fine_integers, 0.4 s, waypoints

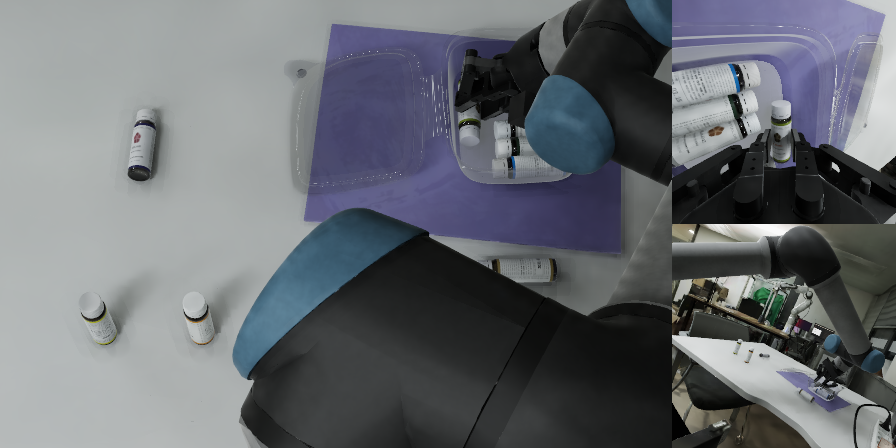R 824 -180 35, 24 43 -87, 3 89 45, 22. Camera 150 -34 1007, 48 0 -88, 1 -100 0
82425,-18035,3497,1211,28332,6731,2197

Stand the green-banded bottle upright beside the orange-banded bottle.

82450,-18049,5349,1200,28324,6719,0
